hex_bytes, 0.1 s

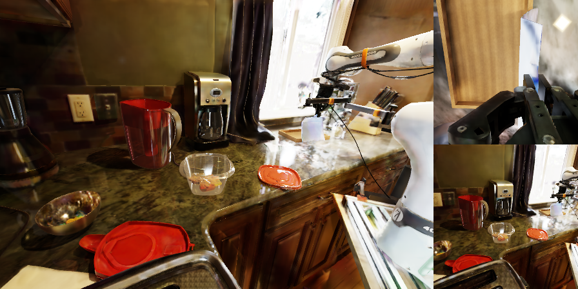R 594 200 1033, -3 100 7, 32 7 -95, 9. Camera 362, 1 37 93, 100 -4 0

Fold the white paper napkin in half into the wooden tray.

7F075980B81E809802FE8
